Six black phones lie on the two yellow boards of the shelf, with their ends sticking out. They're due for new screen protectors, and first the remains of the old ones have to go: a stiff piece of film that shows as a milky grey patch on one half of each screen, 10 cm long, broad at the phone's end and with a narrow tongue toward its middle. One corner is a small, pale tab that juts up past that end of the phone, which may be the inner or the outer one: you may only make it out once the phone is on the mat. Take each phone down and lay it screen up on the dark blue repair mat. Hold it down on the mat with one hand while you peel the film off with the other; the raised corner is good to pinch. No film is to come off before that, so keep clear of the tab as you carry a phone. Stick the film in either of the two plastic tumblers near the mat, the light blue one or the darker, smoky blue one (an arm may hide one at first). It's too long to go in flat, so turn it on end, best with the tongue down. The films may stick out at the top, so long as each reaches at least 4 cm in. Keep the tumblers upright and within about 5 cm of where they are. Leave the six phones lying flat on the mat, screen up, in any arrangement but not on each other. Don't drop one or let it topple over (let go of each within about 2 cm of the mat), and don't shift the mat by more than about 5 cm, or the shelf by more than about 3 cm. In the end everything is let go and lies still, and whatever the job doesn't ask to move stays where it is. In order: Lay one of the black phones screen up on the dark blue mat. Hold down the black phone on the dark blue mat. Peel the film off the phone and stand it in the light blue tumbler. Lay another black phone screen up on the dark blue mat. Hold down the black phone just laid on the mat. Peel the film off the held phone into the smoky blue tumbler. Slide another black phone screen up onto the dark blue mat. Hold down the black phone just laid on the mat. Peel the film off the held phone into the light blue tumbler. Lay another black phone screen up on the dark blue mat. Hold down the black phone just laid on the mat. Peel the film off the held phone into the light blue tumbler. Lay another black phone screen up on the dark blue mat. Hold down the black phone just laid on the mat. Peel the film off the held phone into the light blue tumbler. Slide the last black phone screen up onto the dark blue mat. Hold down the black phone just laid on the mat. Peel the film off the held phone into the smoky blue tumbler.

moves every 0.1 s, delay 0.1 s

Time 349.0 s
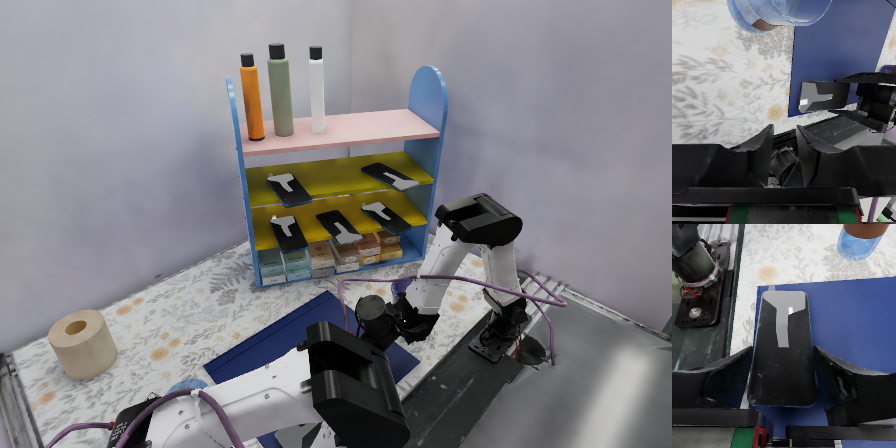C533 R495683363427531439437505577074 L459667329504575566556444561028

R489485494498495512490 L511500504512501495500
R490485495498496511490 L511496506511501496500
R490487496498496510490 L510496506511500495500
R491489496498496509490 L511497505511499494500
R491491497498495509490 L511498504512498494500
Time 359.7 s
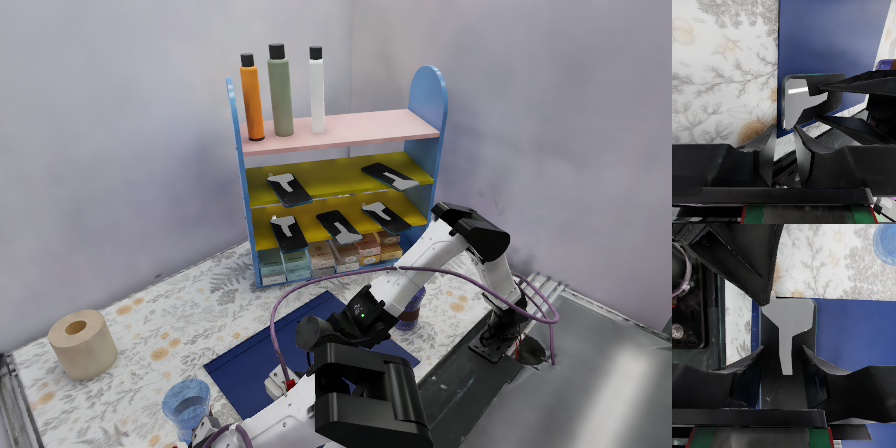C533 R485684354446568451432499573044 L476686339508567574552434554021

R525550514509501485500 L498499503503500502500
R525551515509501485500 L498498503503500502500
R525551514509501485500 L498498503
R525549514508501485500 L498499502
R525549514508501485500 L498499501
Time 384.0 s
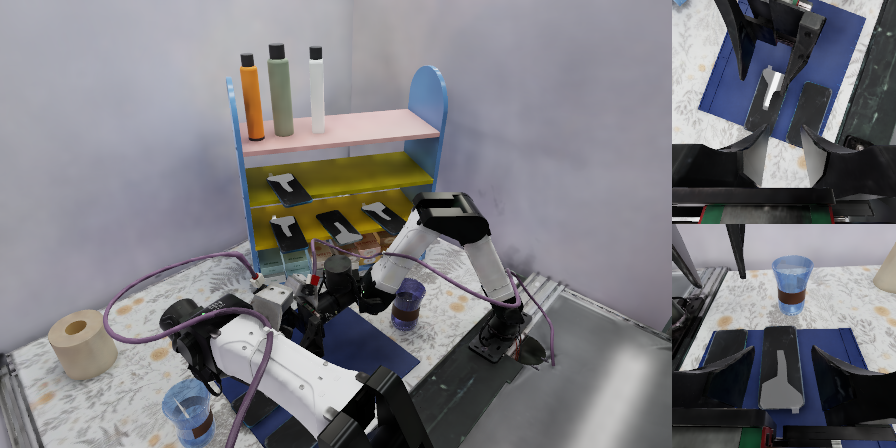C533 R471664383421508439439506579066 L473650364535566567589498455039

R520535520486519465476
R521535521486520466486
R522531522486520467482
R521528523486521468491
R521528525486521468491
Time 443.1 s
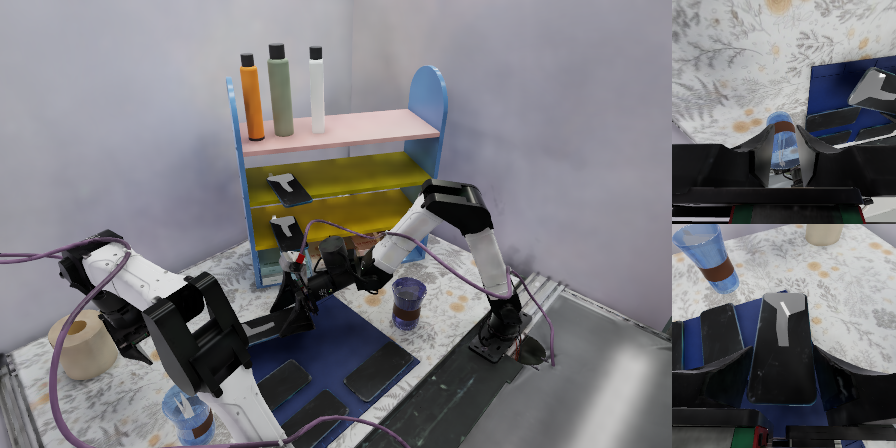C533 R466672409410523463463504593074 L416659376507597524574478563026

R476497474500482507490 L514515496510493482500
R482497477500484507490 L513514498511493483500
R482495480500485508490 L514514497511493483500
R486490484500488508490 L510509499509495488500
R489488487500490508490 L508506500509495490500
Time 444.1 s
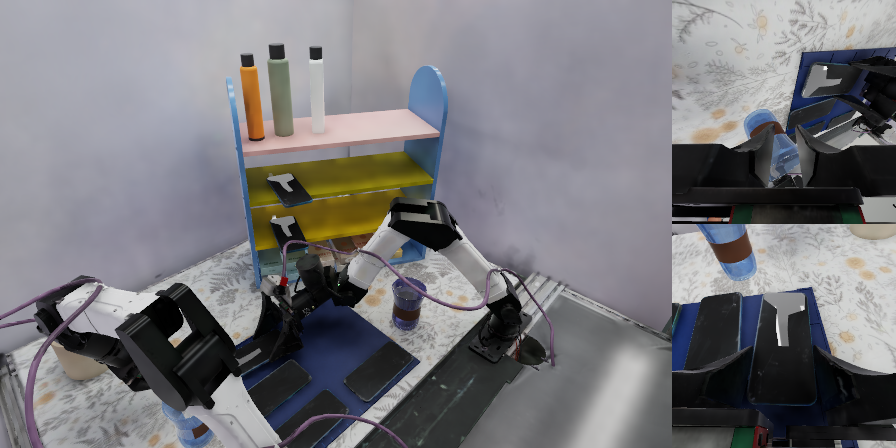C533 R459684402420523444444505583074 L422668371530587538554451568026

R490487492500494508490 L508503500507496492500
R491488493500495507490 L507503500507497492500
R492487494500495506490 L506502500506497493500
R492487494500496506490 L505500501506498495500
R492487494500496505490 L505500501505499496500
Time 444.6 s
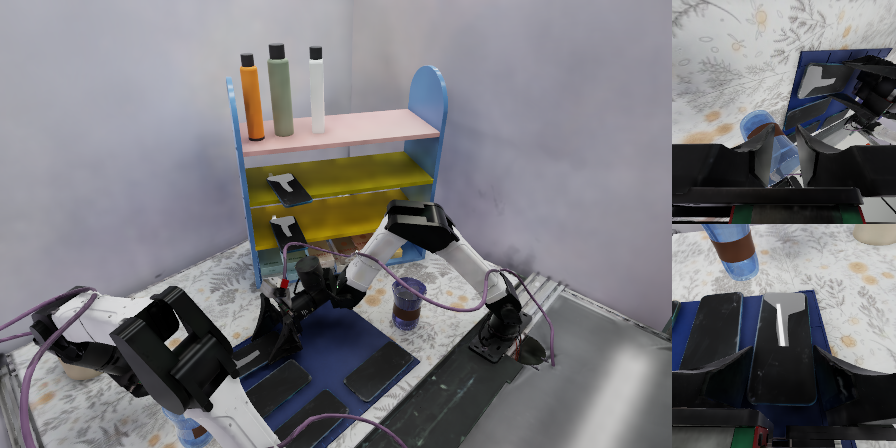C533 R458684401421520442441504581074 L423669371533584543550446568026

R492486495500497505490 L505500501504499496500
R492486495500497505490 L504499501504499497500
R492486495500497505490 L504499501504499497500
R493487495500497504490 L503499501504499497500
R495488496500498504490 L502498501503499498500
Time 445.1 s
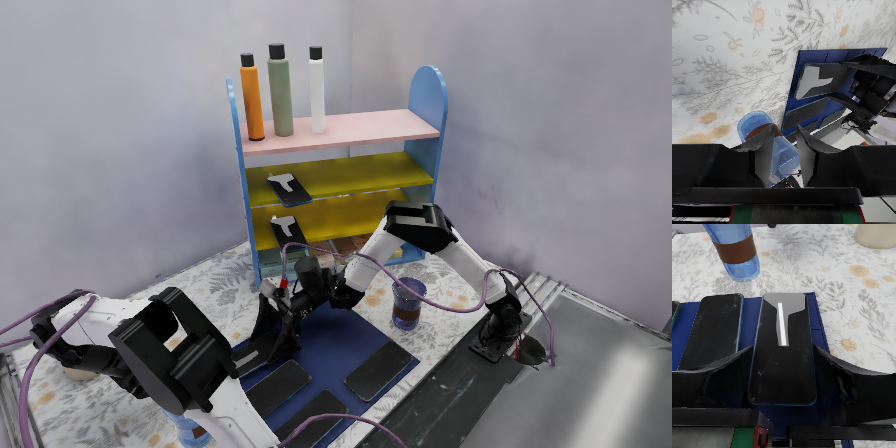C533 R457683401422519441440502580074 L424670371535582545547443568026

R497491497 L501498501
R499495498
R499496500
R499496500
R499496501
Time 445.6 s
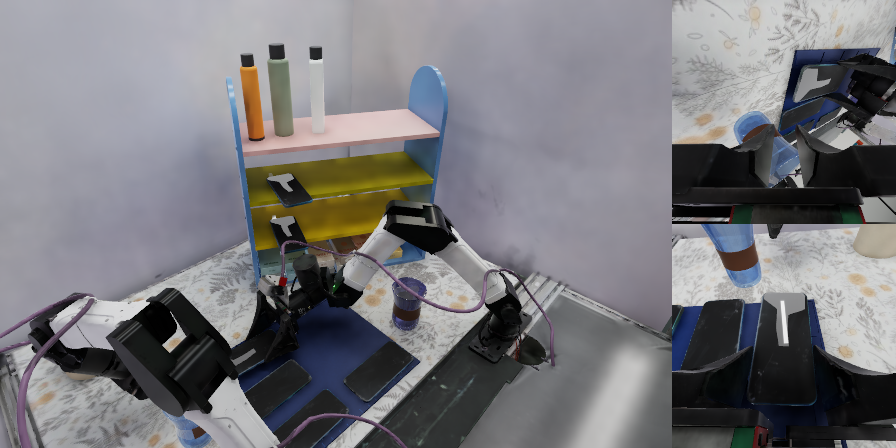C533 R456682401422518440439502579074 L424670371536581547546441567026

R499497500
R499497500
R499497500
R499497500
R499498500
R500498500
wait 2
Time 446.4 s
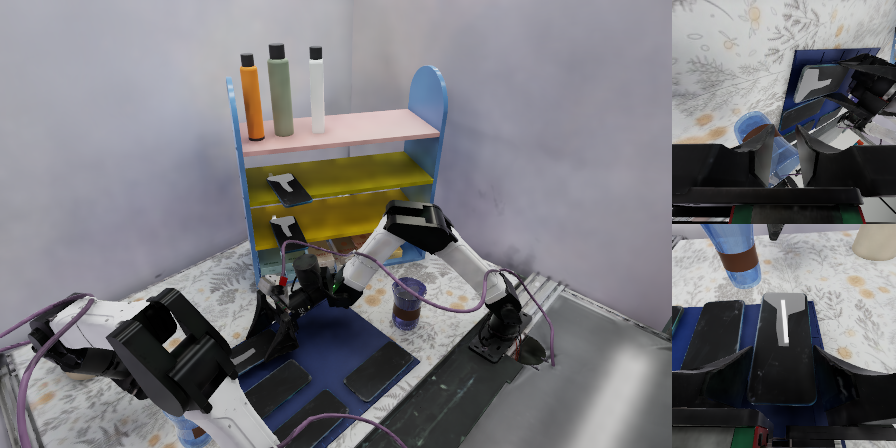C533 R456682401422517440439501579074 L424670371536581547546441567026

hold
R500503501
R500508501500499500490
R500512501
R500517501
R500520500
R501521500
R501517500500499498514
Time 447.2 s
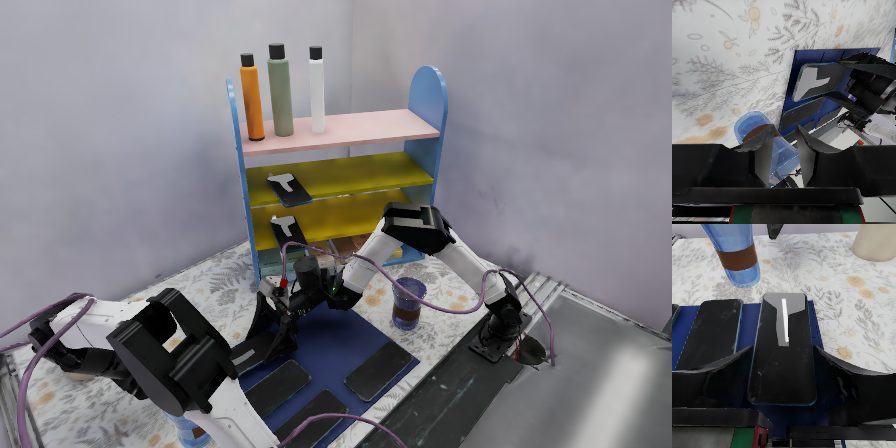C533 R456683401422516440439500579074 L424670371536581547546441567026

R501512500
R500507500500499499511
R502510500
R504504500500499495500 L502503501499504500500
R505496500501499493500 L504507503499507500500
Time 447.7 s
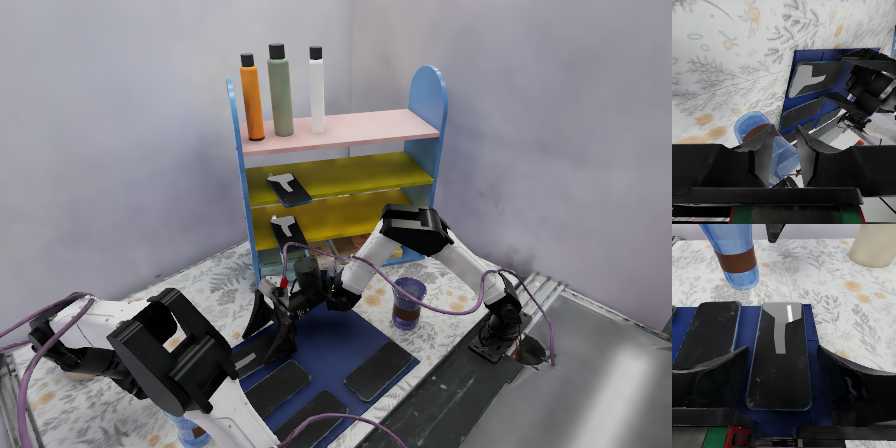C533 R455682401421514440439498579085 L424669371535581547546441566026

R500492496505500488488 L509514505499513500500
R495487492510500483488 L513520508499518500500
R491489489513501479477 L516525510498519498500
R493502487515501476484 L516528509498517497500
R501521491514502474489 L513526506497513496500
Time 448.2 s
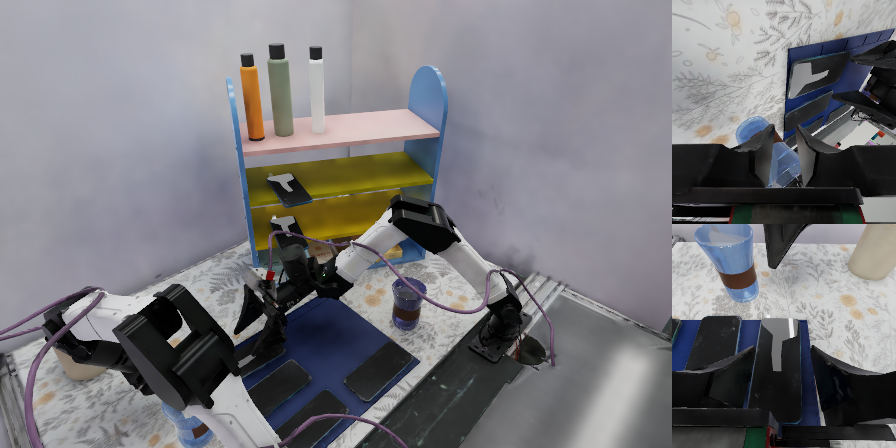C533 R448671397423523440437494578059 L428673374540582542559442556026

R508536496513503472486 L510522503497508497500
R511543500511504472487 L509520503497505497500
R510544501510504474490 L509520503497504496500
R510546500510503475500 L508520503497503496500
R513550501508503477500 L506519503497502497500
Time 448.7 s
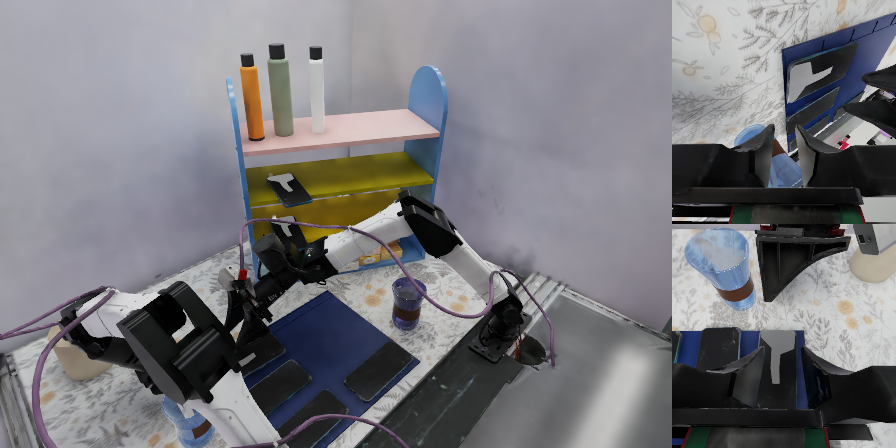C533 R445667394426539445438493578045 L430675376543582539563442552026

R514549500508503477494 L507520503497502496500
R513545500508502478494 L508521503497501496500
R511540501507502481500 L507519503497501496500
R513537502505502484500 L506518502497501496500
R517539504504502485500 L504515502497500497500
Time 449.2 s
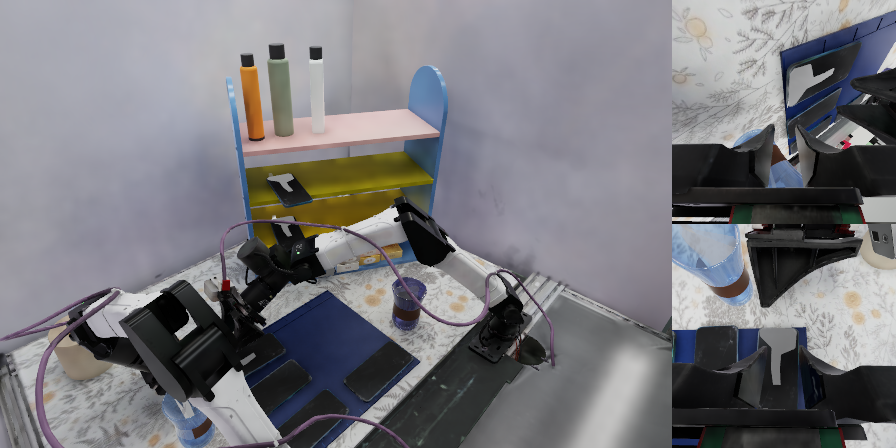C533 R443670393430550449438494578039 L431678376543582538564442551026

R516537504503501486500 L503514501497500496500
R515535504502501487500 L504514501497500496500
R514533503502501488500 L504513501497500496500
R512530503502501489500 L504511501497500496500
R509522502501501492500 L502508500497500497500
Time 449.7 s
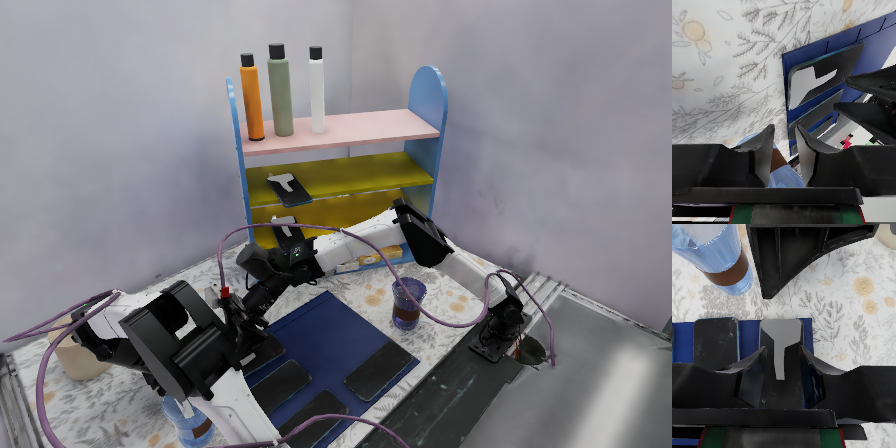C533 R446676393434556450438497579039 L432680377545581537563442551026

R506511501501500496500 L501503500
R502501500
R500496499 L499497500
R500496499 L499496500
R499496499 L499496500
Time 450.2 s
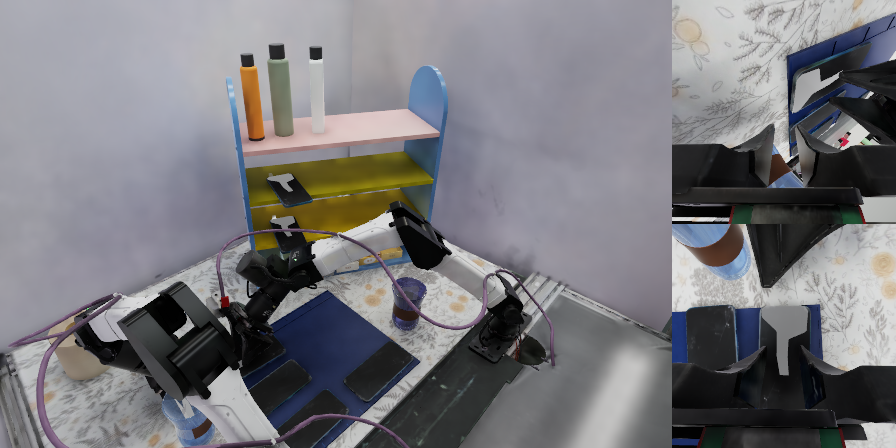C533 R448681394437561451439500579039 L433682377547581535562442552026

R500496499 L499497500
R500496499 L500497500
R500496499 L501498499
R500497499 L501498499
R500497499
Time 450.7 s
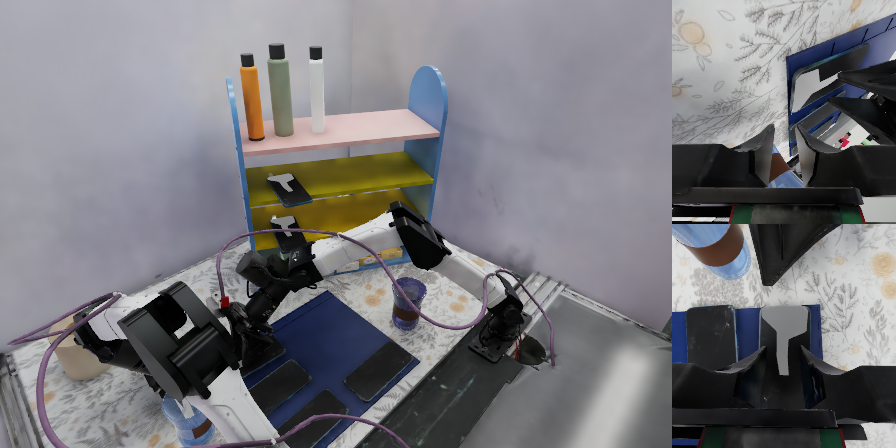C533 R448681394437561451439500579039 L432682377546581535562442552026

R500497499
R500497500
R499496500
R499495500
R499495500
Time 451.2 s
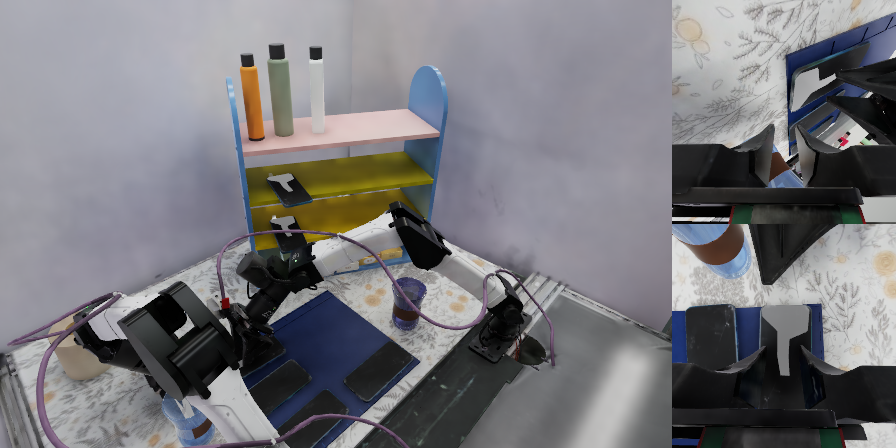C533 R448681394437561451439500579039 L432681377547581535562442552026

R499495500
R499495500
R500496500
R499500499
R499505497500501501500
R500510497 L508504504501500502500
R500515498 L516509508501500504500
R501515500500502498500 L518511510501500504500
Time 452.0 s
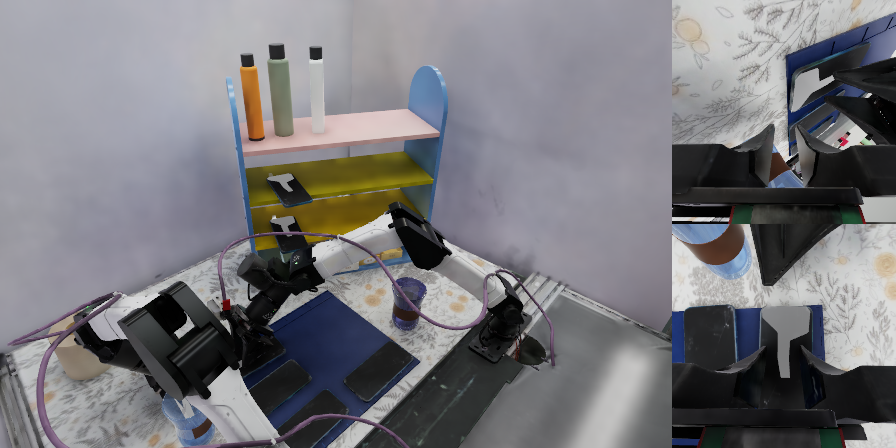C533 R448683393437560451438499579039 L433682377547581535562442553026

R501514502500502497500 L513508512502500505500
R506523504501503494500 L502505511504499505494
R511531504501503491500 L498505507503499504494
R513535505501503489500 L498505505503499503495
R514537505502503488500 L499504504502499503500
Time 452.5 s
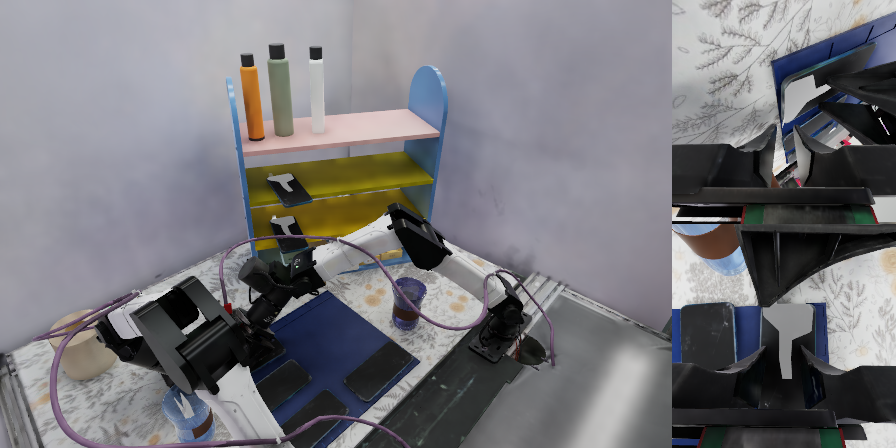C533 R448684393437560451438499579039 L438685380546582534564443552021

R517541505502503487500 L501504503
R518544505502503486500 L502503503
R520546506502503485500 L501503503
R521549506502503484500 L500502502
R523551506502503483500 L501503502
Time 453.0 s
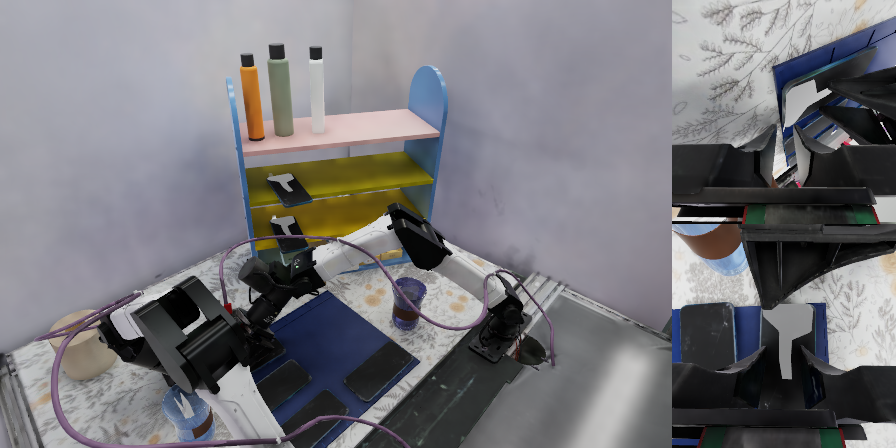C533 R448684393437560451438499579039 L438686380545582535564443552020

R524554506502504482500 L501503501
R525555506502504482500 L501503501
R525555506502503482500 L501502501
R525555506502503482500 L501502501
R526555506502503482500 L501502501
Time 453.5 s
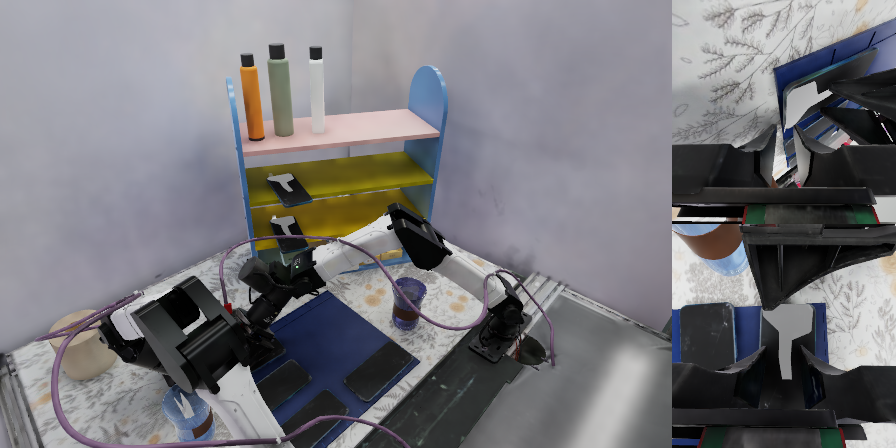C533 R448684393437560451438499579039 L438687380545582535564443552020

R526555506502503482500 L501501501
R526555506502503482500
R526555506502503481500 L500498502
R526555506502503481500 L499498502
R526555506502503481500
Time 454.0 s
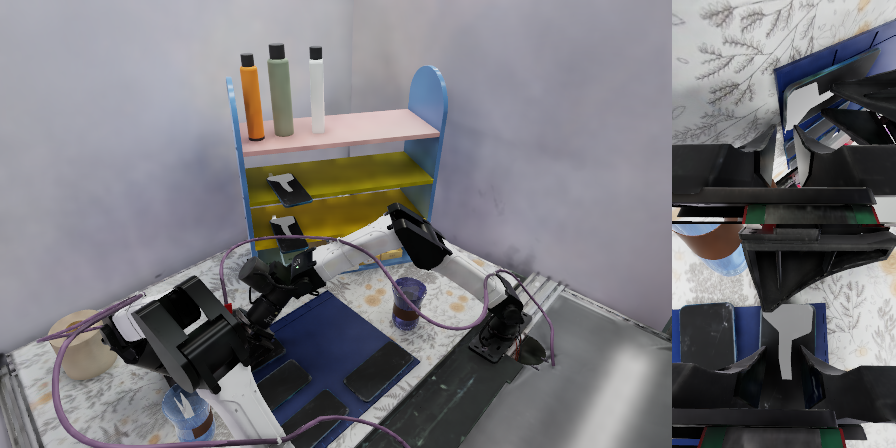C533 R448684393436560451438498579039 L439687380544583535564444552020

R526555506502503481500
R526555506502503481500
R526555506502503481500
R526555506502503481500 L500500499500500499489
R526555506502503481500 L500500499500500499489
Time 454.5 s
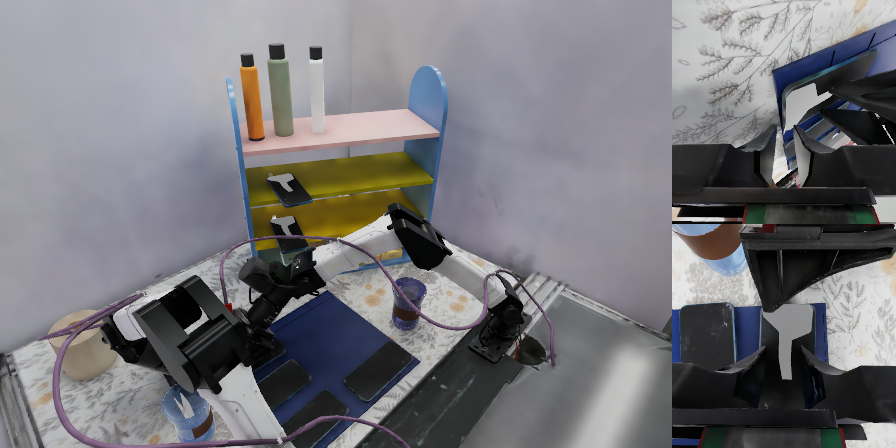C533 R448684393436560451438498579039 L439687381543583536565444552017

R526555506502503481500 L500500499500500499484
R526555506502503481500 L500501499500500500491
R526555506502503481500 L499501498499500500494
R525553506502503482500 L499501498499500500495
R525553506502503482500 L499501499500500500495
R524553506502503482500 L500498499
R525553506502503482500 L501495500
R525553506502503482500 L502490501
R524553506502503482500 L503486501
R525553506502503482500 L503480501
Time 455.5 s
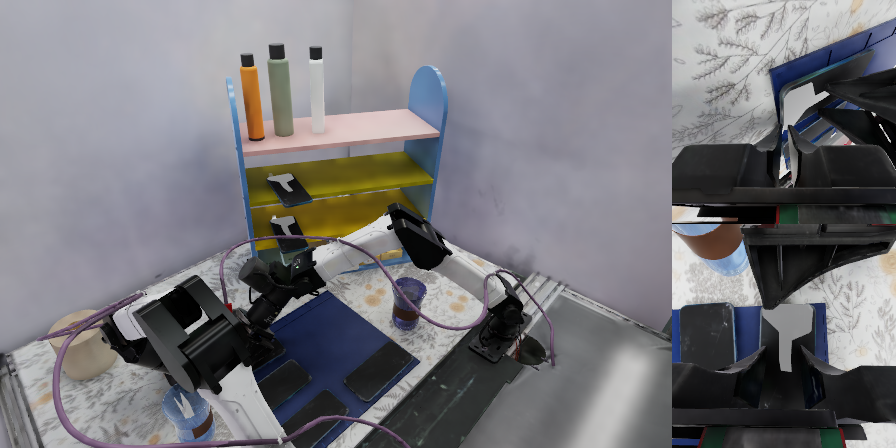C533 R448684393436560451438498579039 L439686381544582537564443552005

R525553505502503482500 L504476502
R524553506502503482500 L502475502
R525553506502503482500 L500476501
R525553506502503482500 L496475498
R524553506502503482500 L493473495
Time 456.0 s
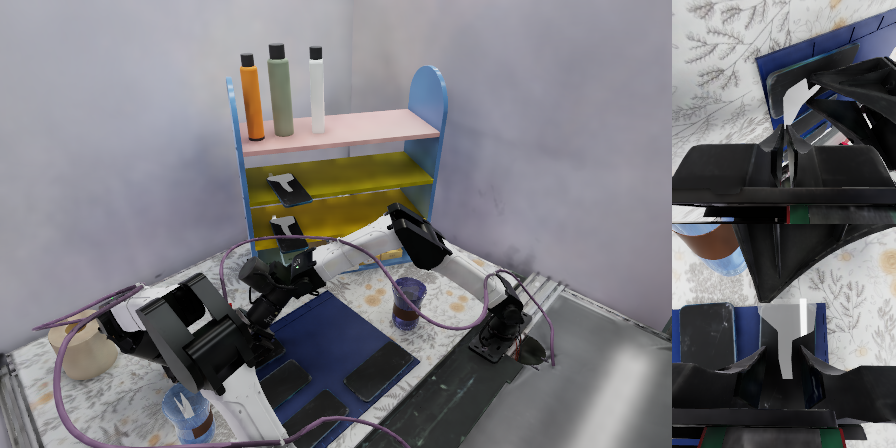C533 R448684393436560451438498579039 L439680381544582536564443552001

R525553506502503482500 L492474492
R525553506502503482500 L491478489
R524553506502503482500 L492483488
R525553506502503482500 L493487490
R525553506502503482500 L497491494
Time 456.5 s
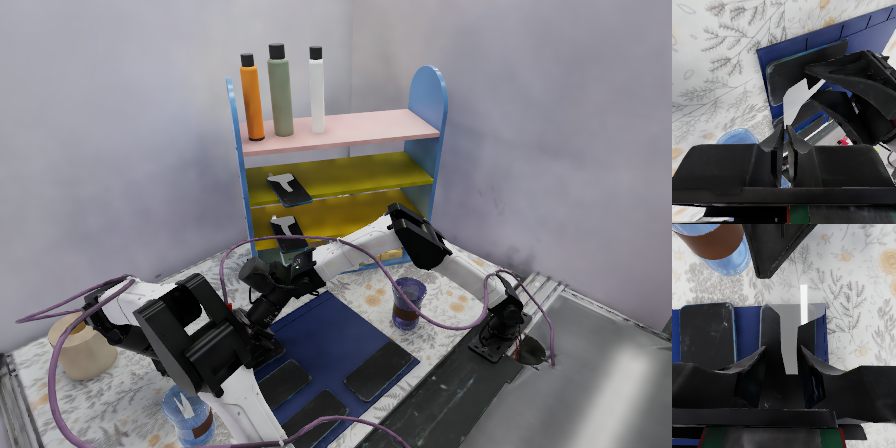C533 R448684393436560451438498579039 L436674379543583536564444552001

R524553506502503482500 L499494496
R525553506502503482500 L500496498
R525553506502503482500 L499496498
R524553506502503482500 L499496499
R525553506502503482500 L499496499
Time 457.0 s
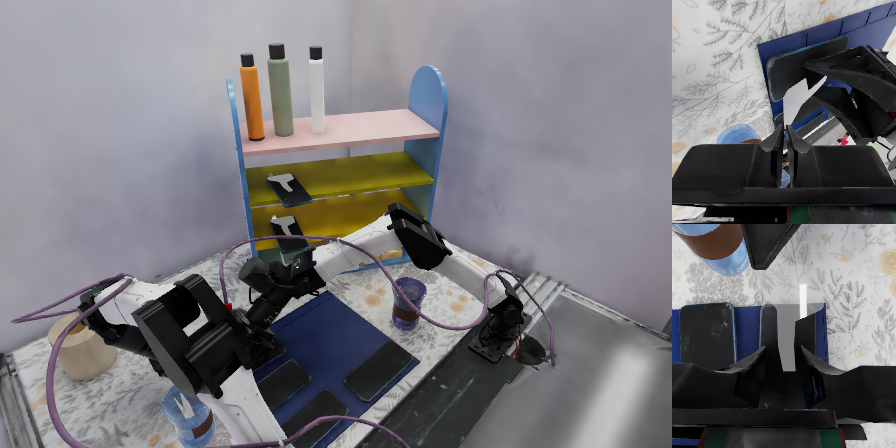C533 R448684393436560451438498579039 L436673378544582536564443552001

R525553506502503482500 L498497499
R524553506502503482500 L498498499
R525553506502503482500
R525553506502503482500
R524553506502503482500
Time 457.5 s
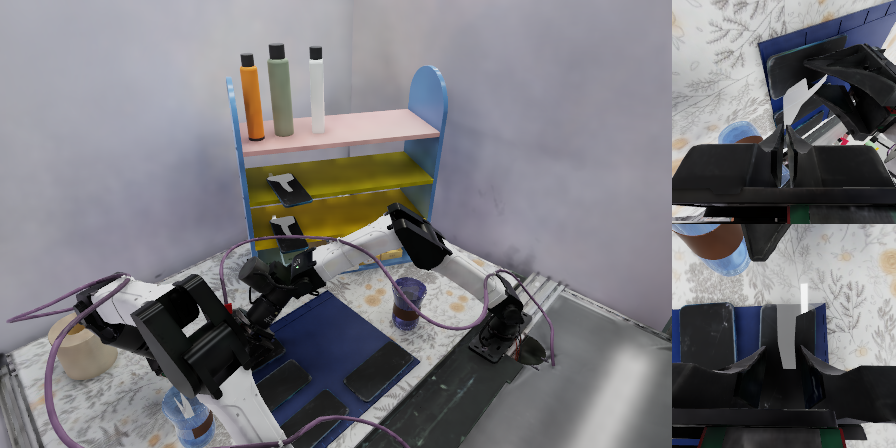C533 R448684393436560451438498579039 L435671378544582536565443551001

R525553506502503482500 L501501501
R524553506502503482500 L501501501
R524553506502503482500 L501501501
R525553506502503482500
R524553506502503482500
R524553505502503482500
R524553505502503482500
R524553506502503482500
R524553506502503482500
R524553506502503482500
R524553506502503482500
R524553506502503482500
R524553506502503482500
R524553506502503482500
R524553506502503482500 L496497499502500502500
R524553506502503482500 L492492496504500504500
R516538504501503487500 L484482493509501510500
R508523502500502492500 L477473489513501515500
R503508501499501496500 L475465489516501521500
R498492499499501500500 L478460492518501525500
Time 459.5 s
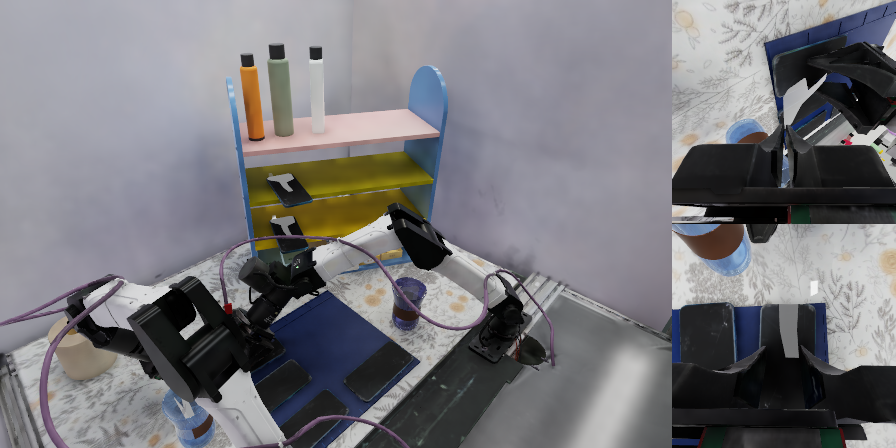C533 R448684393436560451438498579039 L432669376540582541567444549001

R504482505498506500500 L485462497517502527500
R509471511498511501500 L488467501516503529500
R515460517498516502506 L489473503512502528500
R514449521497520505506 L489477505509502528500
R506447520497519508505 L488481505506501525500
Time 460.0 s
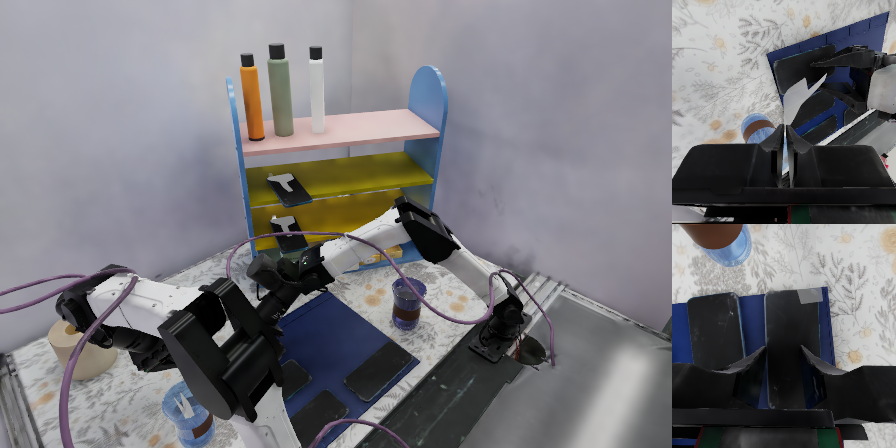C533 R455680395434563458446501584044 L429656373516582555582458539001

R503446522497521509510 L488483503503500527500
R503450526497523509510 L490483503501500528500
R504463525497520507507 L490484502500499525500
R505461528497522507512 L489480501499499527500
R504458531497524508512 L487479500498498529500
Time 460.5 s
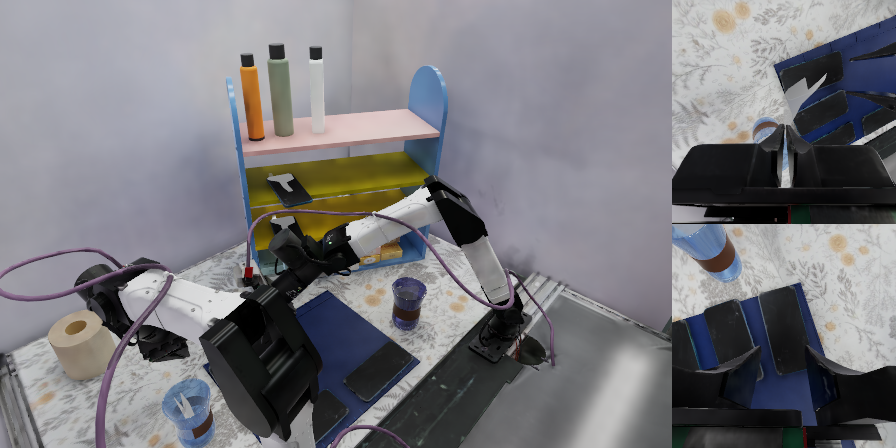C533 R460665401423558472464499593058 L430651374498582558591478535001

R503464528498521507509 L488485499497497524500
R504460531498523508511 L489481497495497526500
R505457534498525509510 L487479495493496527500
R504467529498521507506 L488484495494496523500
R505463532498523508506 L489481492492497525500
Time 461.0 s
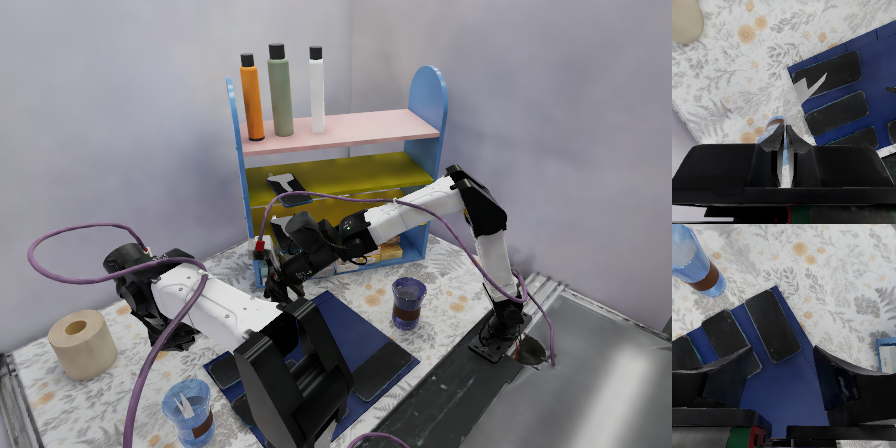C533 R464656407417554488484498599076 L431647373482583553594499534001

R506462534499525508506 L489479489491496527500
R506471530499521506505 L489482491492496523500
R509467532499523506500 L491478489490497523500
R511466534499525506500 L489476485487496524500
R510475530499521504500 L489481486488496520500
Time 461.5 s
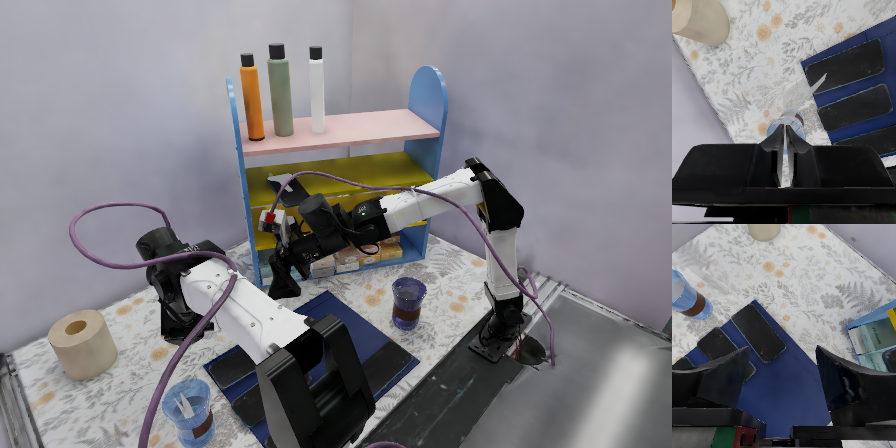C533 R467645415413548507506497600082 L433642371466583544592521532001

R511471532499523505500 L494477483486496521500
R512467534500525505500 L494472478484495521500
R514462538500529506500 L497467472480495523500
R515454540501531507500 L500463469478496522500
R514446540501532510500 L500465463476495520500
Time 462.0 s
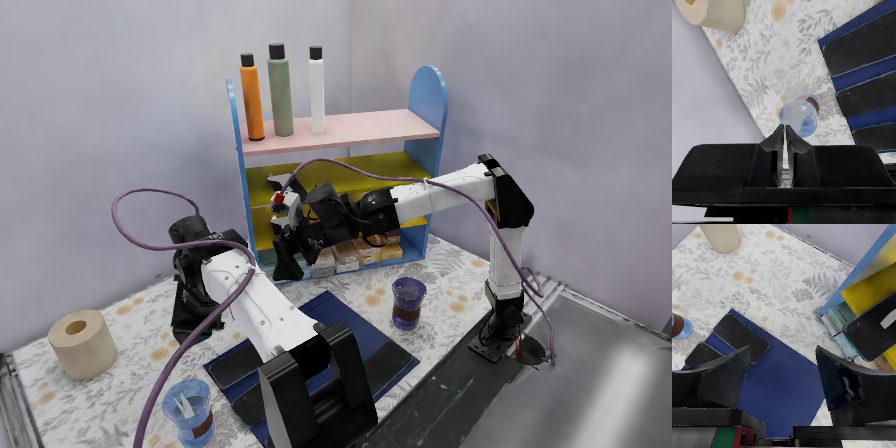C533 R472638424416546530531495595082 L435638367453584529588542523001

R515444540502532510500 L501467459474494518500
R516447540503532509500 L501473460474494516500
R518450540503533508500 L501479462473495514500
R518454540503533507500 L498490471477495511500
R518460540503533506500 L495497480482495510500
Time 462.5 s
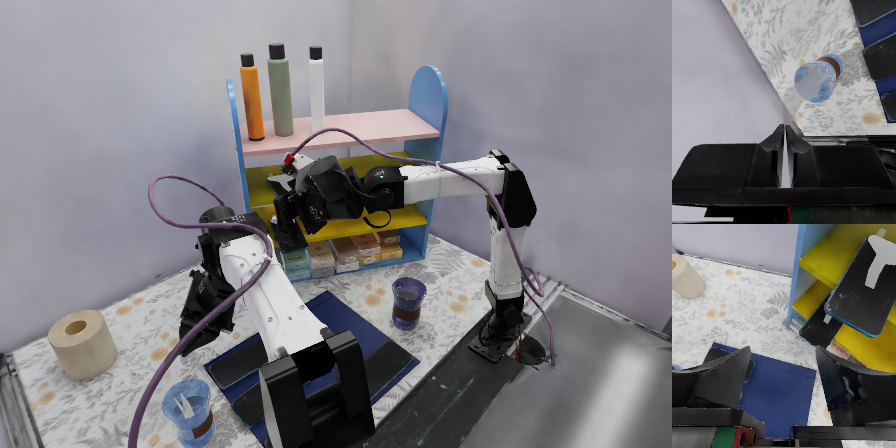C533 R476620436427537557560496580082 L439632356443582505582557508001

R515470542504533504500 L492496488490495509500
R514479544504532501500 L492494492495496509500
R508485550504530501500 L493494493497496508500
R503486554504528502500 L493495494497496508500
R502491547503522502500 L493495494497496508500
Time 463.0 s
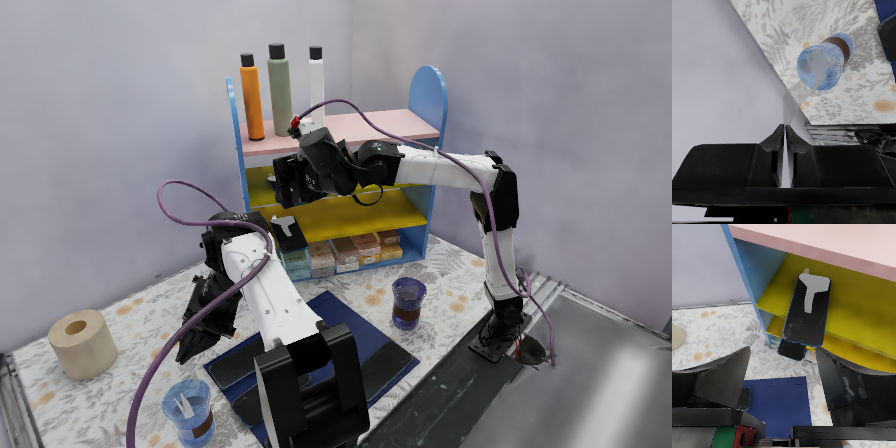C533 R478605450448528581584500554082 L439632354441581497581559503001

R496498543503517502500 L494495494497496507500
R493505537502512501500 L494495496498497507500
R490506534502509502500 L495495497499498505500
R491510529501507501500 L496497498499499504500
R493511522501506501500 L498498500
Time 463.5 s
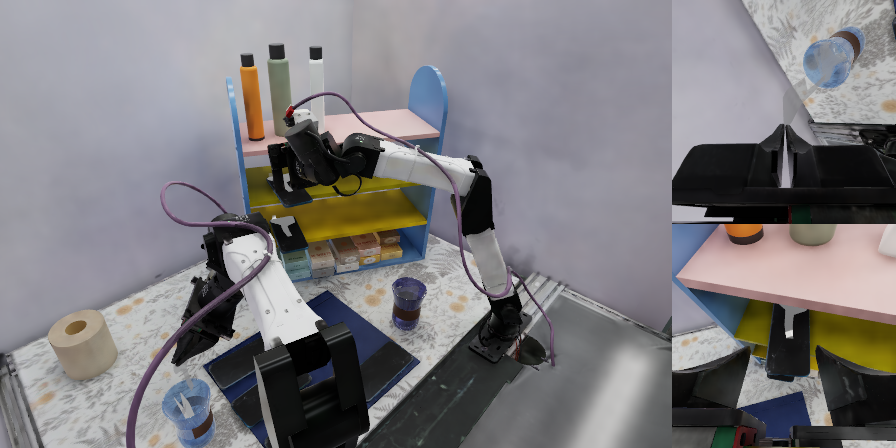C533 R476605461458527587590500543082 L438631352437578493578563503001

R494510517501504500500 L499499501
R493511514501503500500 L499499502
R494513513501503499500 L499499502
R494517512501503498500 L500500502
R495519511501502497500
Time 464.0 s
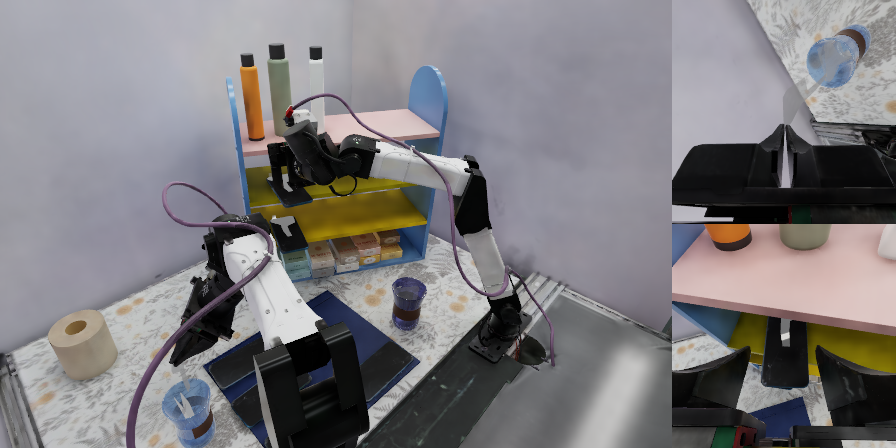C533 R476606465460526588591501541082 L437631352436576492576564503001

R496519510501502496500
R497517510501502496500
R498511509
R498508509
R498507508
